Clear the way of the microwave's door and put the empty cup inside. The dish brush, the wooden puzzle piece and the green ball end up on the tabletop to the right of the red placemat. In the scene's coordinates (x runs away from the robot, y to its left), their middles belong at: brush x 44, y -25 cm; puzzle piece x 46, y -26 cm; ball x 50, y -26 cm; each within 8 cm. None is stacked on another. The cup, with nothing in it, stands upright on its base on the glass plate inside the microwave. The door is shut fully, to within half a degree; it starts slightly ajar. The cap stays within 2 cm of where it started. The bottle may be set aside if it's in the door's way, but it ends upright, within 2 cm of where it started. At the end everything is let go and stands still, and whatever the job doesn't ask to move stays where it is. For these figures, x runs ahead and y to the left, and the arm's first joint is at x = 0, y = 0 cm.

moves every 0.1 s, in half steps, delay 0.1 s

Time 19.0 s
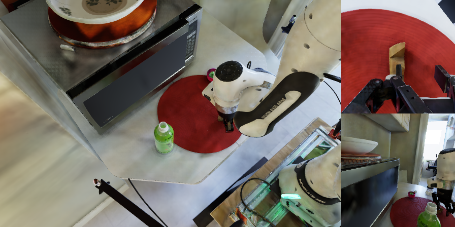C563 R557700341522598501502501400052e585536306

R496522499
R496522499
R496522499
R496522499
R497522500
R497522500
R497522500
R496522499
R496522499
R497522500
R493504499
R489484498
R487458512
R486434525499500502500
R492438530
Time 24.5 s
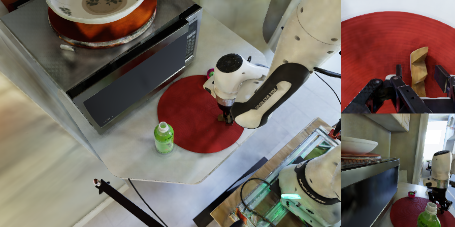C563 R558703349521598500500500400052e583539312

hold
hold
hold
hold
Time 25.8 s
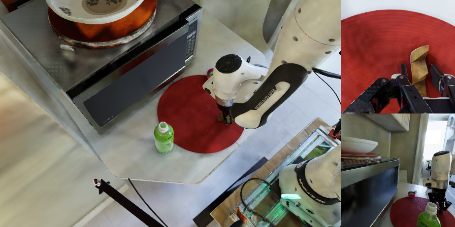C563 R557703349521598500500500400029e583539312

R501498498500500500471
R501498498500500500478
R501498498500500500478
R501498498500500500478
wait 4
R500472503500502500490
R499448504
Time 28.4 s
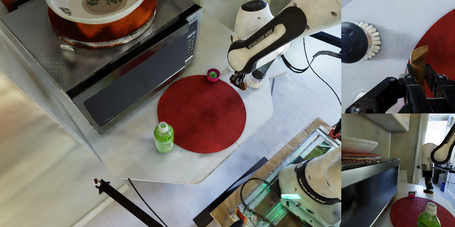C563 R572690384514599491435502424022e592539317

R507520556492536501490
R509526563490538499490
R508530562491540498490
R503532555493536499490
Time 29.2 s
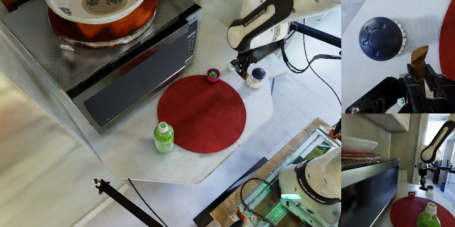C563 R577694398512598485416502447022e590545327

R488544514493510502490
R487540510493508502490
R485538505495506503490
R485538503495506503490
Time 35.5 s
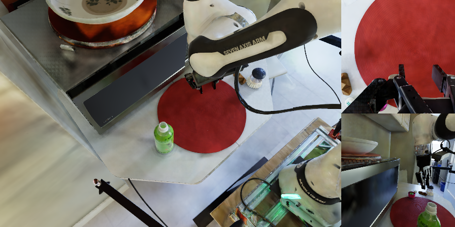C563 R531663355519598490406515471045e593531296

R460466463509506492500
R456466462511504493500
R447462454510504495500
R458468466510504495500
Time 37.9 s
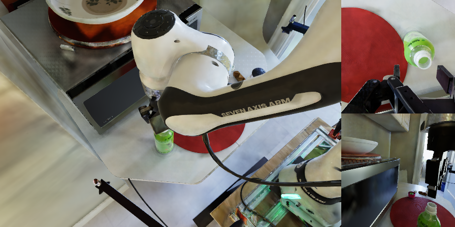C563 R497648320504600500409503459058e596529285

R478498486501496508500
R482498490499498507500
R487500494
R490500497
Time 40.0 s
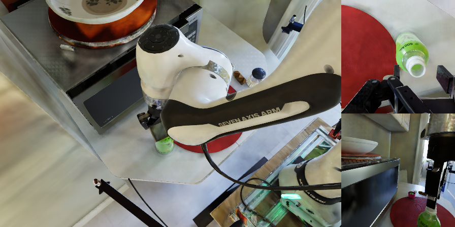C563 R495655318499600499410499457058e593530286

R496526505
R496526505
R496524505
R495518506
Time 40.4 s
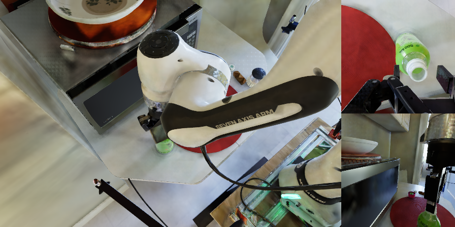C563 R495658318499600498410499457058e592530287

R495514506
R496510507
R496508507
R496506507
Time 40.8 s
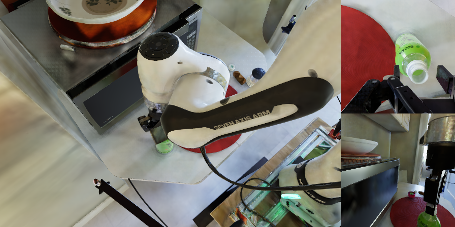C563 R495659318499600498409499458058e591530287

R498506506
R498506506
R496504507
R496502507
R496500505
R496498505
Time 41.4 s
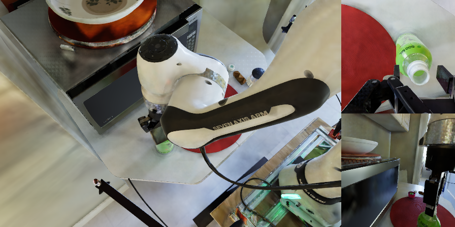C563 R494660319500600499410499456058e590531288

R497498503
hold
hold
hold
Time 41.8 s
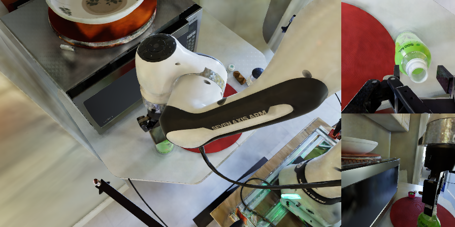C563 R494659319500600499410499456058e590531288

hold
R503500500501500498460
R503500500501500498460
R501500498500500500460
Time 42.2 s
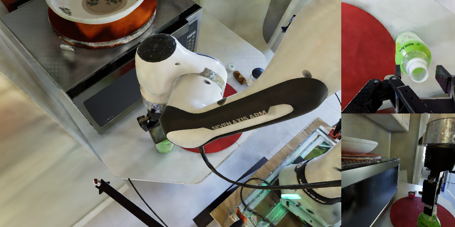C563 R494659319500600500410500457040e590531288

R501500498500500500460
R501500498500500500466
R501500498500500500472
R503500497500500500472
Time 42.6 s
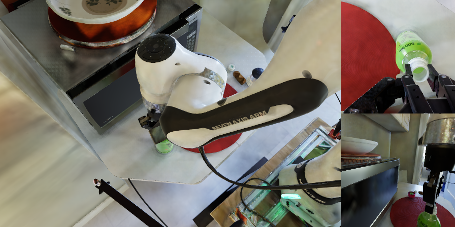C563 R494659319500600500410500457028e590531288

R503500497500500500472
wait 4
R502478494500502500490
R502454491500504500490
R506448468498518499490
R510444448500532500490
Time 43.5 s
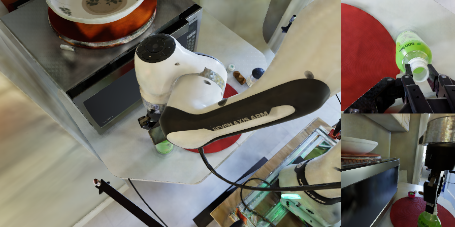C563 R494657318500600500409500459028e591530287

R513456430500542500490
R515470421499544502490
R518482433497536500490
R519498448496528502490
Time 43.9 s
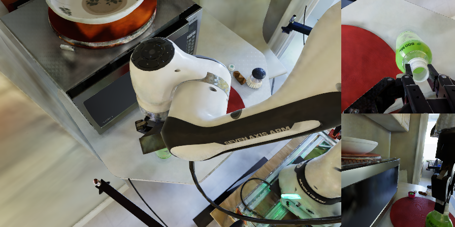C563 R494653309500600502402501478028e595529284

R517508459494522500490
R514512465496520502490
R508510470495516503490
R502510476496510505490
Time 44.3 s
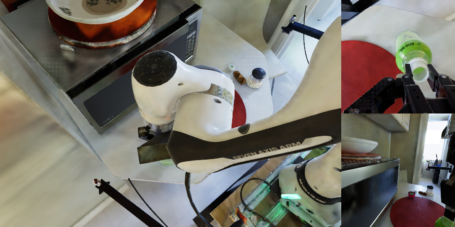C563 R497655305502600502401502489028e596529283

R497512482496506505490
R495514485495504506490
R493516486495502506490
R492520488496502505490
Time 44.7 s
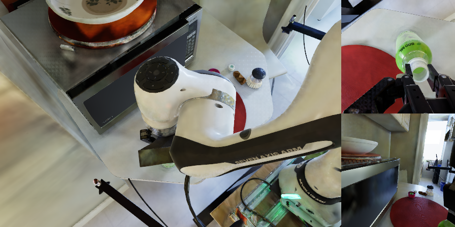C563 R498657304502600502401502490028e595529283

R492516488496502505490
R489512488496502505490
R489506488496500505490
R489504491496500505490
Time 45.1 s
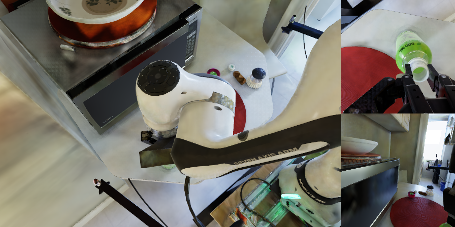C563 R498659304502600501400502490028e595529283

R489502491496500505490
R489502491496500505490
R492502491
R497502492
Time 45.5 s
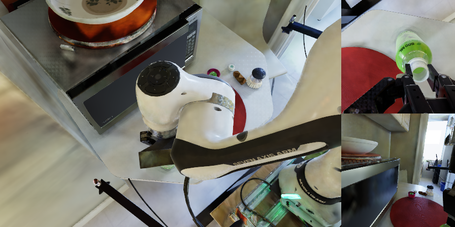C563 R497659303501600501400501490028e594529283

R498500496
hold
hold
hold
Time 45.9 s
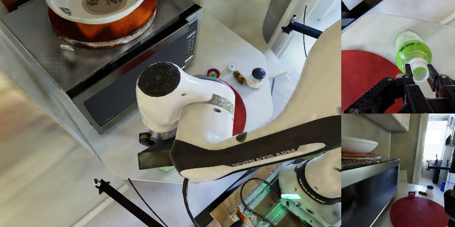C563 R496659302500600500400500491028e594529283

hold
hold
hold
hold
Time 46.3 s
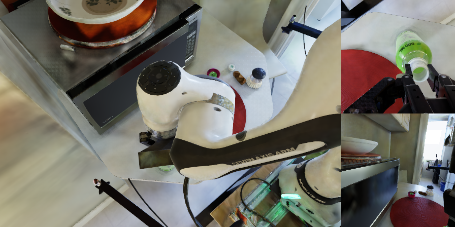C563 R496659303500600499400500490028e594529283

R500500500500500500522
R500500500500500500522
R500500500500500500522
R500500500500500500515
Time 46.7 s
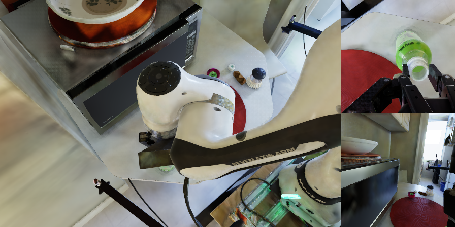C563 R496659303500600499400500490047e594529283

R500500500500500500505
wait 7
R500476500
R500452500
R506418521502506501500
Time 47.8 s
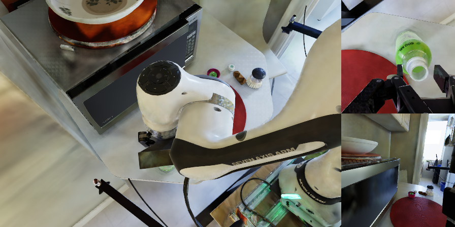C563 R496658303499600499400499490050e596529283

R517390541504512501500
R531400566506520502500
R538422582506526502500
R545448592506528502500
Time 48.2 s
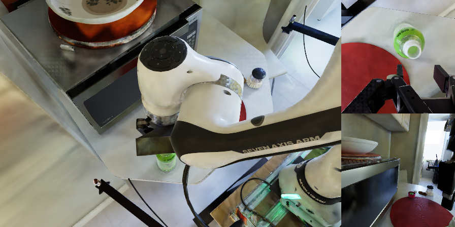C563 R496645310496600501400496497050e602528281

R539472565506522500500
R541482566506524500500
R541482569506526500500
R543478585509530502500
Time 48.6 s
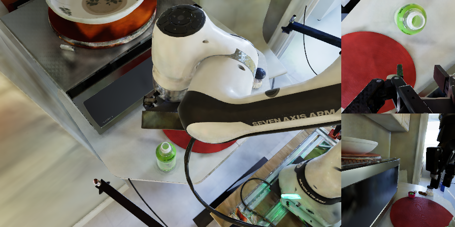C563 R500642320494600503400494507050e606528280

R536480568507524501500
R537480574509524502500
R536478578510526503500
R540476592512530505500
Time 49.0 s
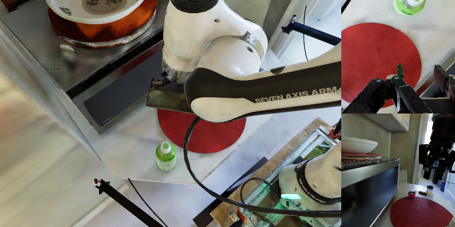C563 R504639330492600504402491518050e608528280

R534482574510524503500
R536482575510524503506
R537480579510526503506
R540478592512530505505
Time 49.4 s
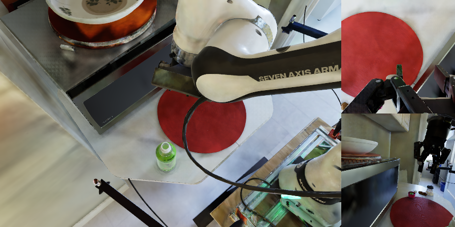C563 R507637343488599507406487531056e609528280

R534482574511524502500
R533480575510524503500
R532478580510526503500
R535476591509530505500
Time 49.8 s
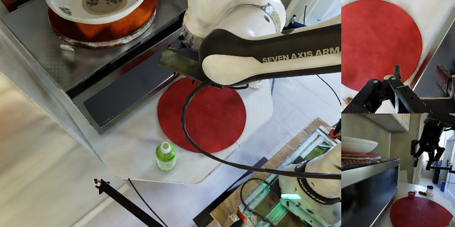C563 R511635353485598510410483541056e610528280

R530478576509524502500
R530478579509524502500
R529476583509526502500
R531476595509530505500
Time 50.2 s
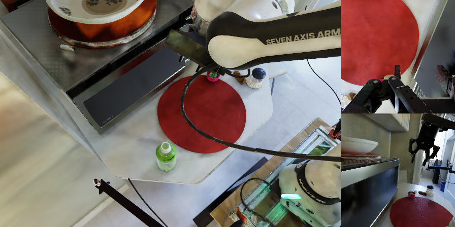C563 R515632363483598513416478550056e610528281

R526482577509522502500
R525484582506524502500
R522484588506526502500
R523482599505528504500
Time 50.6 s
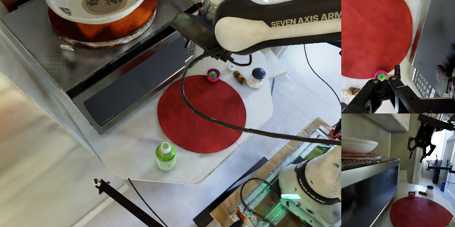C563 R519629374480596517423474558056e610528282

R518488581503522503500
R506492585503522503500
R494494590502522504500
R487494602502524504500
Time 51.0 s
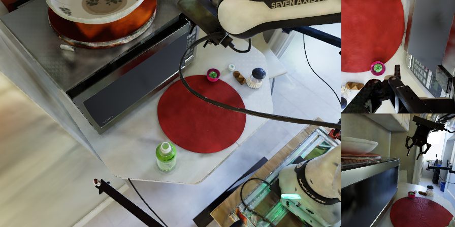C563 R521627385479596521429470564056e607528286

R472498600500520503500
R462504591500516503500
R453508576499512502500
R455508564499510502500
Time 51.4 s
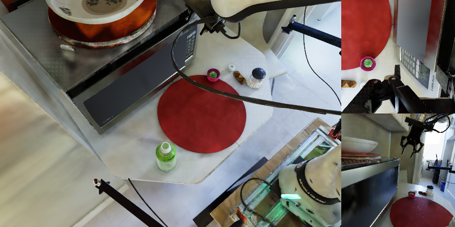C563 R518626395478595522433469568056e603529291

R460508556498510499500
R468510546498508499500
R474512536498508499500
R478514529498506499500
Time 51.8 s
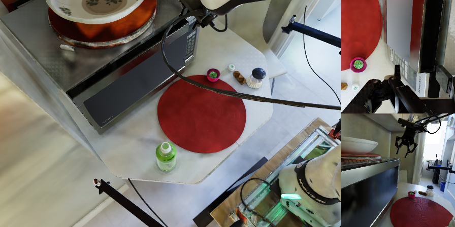C563 R513627400478595523434468569056e598530296

R482514524498506499500
R482514524
R480514523
R483512520
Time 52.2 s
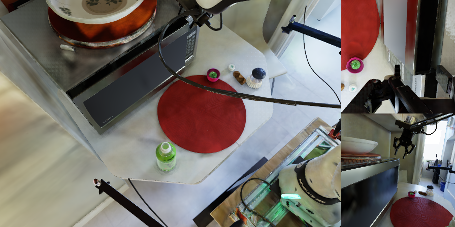C563 R512628402478595523434469569056e596531299

R486510517
R488508514
R491504511
R492504509
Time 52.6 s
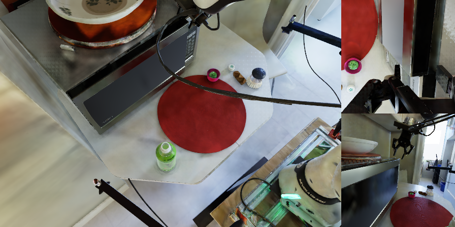C563 R511629404479595523434469569056e594532300

R493504508
R493504508
R496504505
R497502503
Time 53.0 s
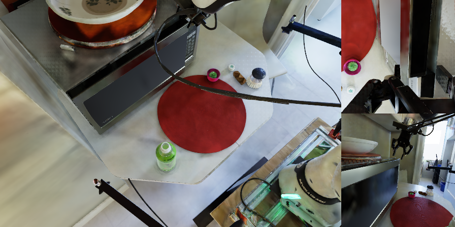C563 R510630404479595523436469570056e594532301

hold
hold
R506498500
R504498498
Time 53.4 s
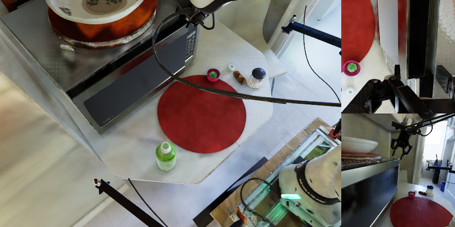C563 R509630405479595523437469571056e593532301

R504500498
R503500497
R503500497
R504500498
R504500498
R504500498
R501508493
R496518489
R493526486
R492532485
R495532488
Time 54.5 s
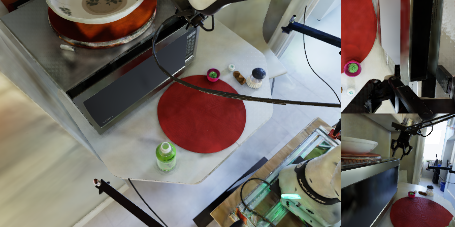C563 R509632403480595522436470571056e593532301

R497530492
R500528494
R501526496
R506522490
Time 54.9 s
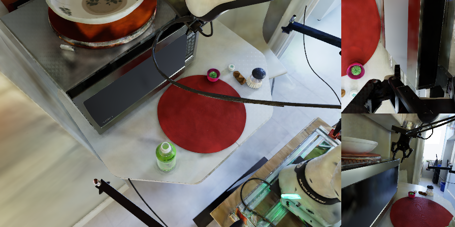C563 R509636402480596521435471571056e592532302

R512516484
R528510461497510497500
R544502440491518492500
R555494418487524491500
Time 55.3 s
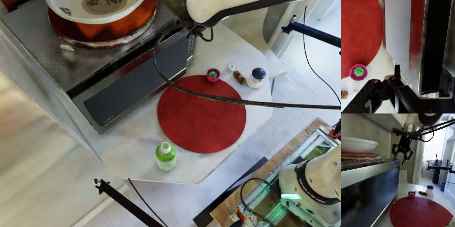C563 R512638399482596520438473573056e593532301

R562488403485528490500
R557488406487526491500
R555488402488526492500
R555490399488526492500
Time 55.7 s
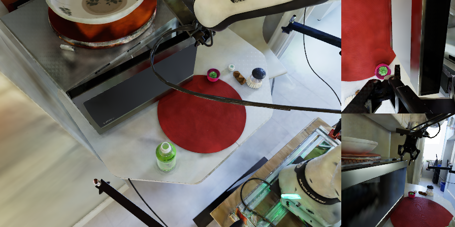C563 R519637388490599514447483583056e598530295

R549492405490524494500
R548492401488524495500
R545492399488524495500
R540492405490522497500
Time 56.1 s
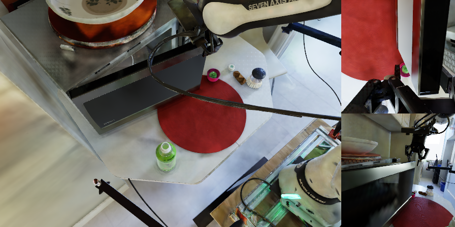C563 R526637376496600509457491590056e603529288

R536492399489524498500
R533492394489526498500
R529492398489524501500
R523492393490526502500
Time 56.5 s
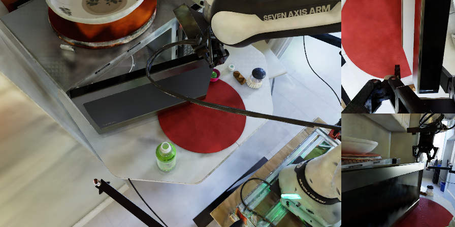C563 R531636364502600504468497595056e609528282

R520492388492526506500
R516494395493526508500
R513494390496526507500
R511494386496526507500
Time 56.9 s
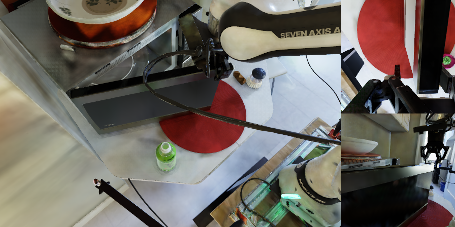C563 R534636352503600502480499598056e614529274

R509494392496524507500
R505494393498524509500
R503494405498522509500
R500496413497520510500
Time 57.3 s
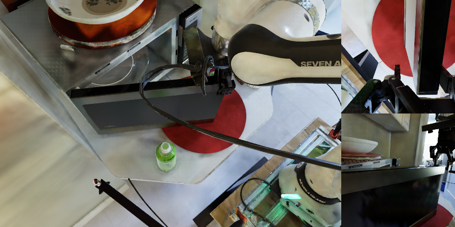C563 R535636338504600502492499600056e621530266

R498496425497518510500
R498496438497514510500
R496496446496512507500
R496496452496510507500
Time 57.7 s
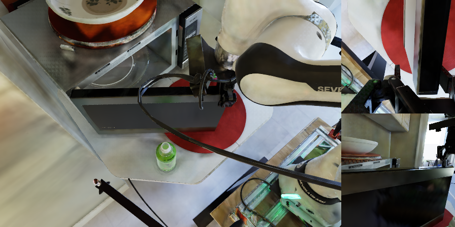C563 R536636332503600502498498600056e624532262

R494496455496508507500
R492496457495508509500
R491496458495508509500
R491496458495508509500
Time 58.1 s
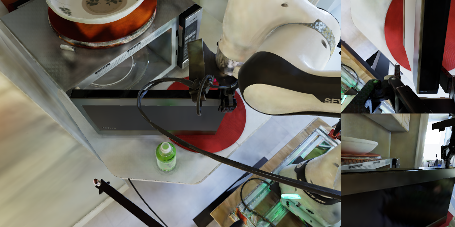C563 R536636328503600502502498600056e626533259

R493496459495506509500
R493496465495504509500
R493496471495502509500
R492496475496502507500
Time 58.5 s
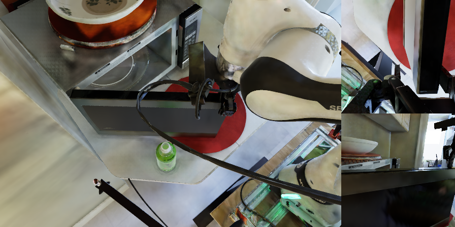C563 R536636326503600502504498600056e627533258

R491496477496502507500
R490496478495502509500
R491496479495502509500
R493496484496500507500
